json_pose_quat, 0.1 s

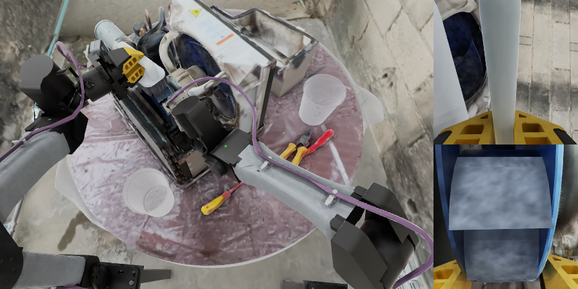R 371 119 168, 59 54 -60, 68 -73 2, 51. L 444 199 319, 65 -76 4, 8 12 99, 8. Camera 49 -21 736, 43 8 -90, 8 -100 -5
{"right": {"position": [0.371, 0.119, 0.168], "rotation": [0.155, -0.831, -0.334, -0.418], "gripper": 0.051}, "left": {"position": [0.444, 0.199, 0.319], "rotation": [0.690, 0.633, 0.286, 0.204], "gripper": 0.008}}

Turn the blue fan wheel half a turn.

{"right": {"position": [0.372, 0.123, 0.184], "rotation": [0.174, -0.817, -0.324, -0.444], "gripper": 0.041}, "left": {"gripper": 0.000}}
